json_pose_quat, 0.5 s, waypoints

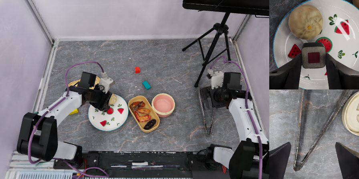R 254 -330 99, 50 5 -87, 22 -97 7, 84. L 266 193 55, 33 -41 -85, -63 -77 12, 41. Camera -169 7 969, 49 3 -87, 1 -100 -3
{"right": {"position": [0.254, -0.330, 0.099], "rotation": [0.004, 0.959, 0.116, 0.258], "gripper": 0.084}, "left": {"position": [0.266, 0.193, 0.055], "rotation": [0.146, 0.911, -0.309, 0.230], "gripper": 0.041}}

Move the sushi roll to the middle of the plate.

{"left": {"position": [0.261, 0.194, 0.038], "rotation": [0.149, 0.914, -0.308, 0.218], "gripper": 0.000}}
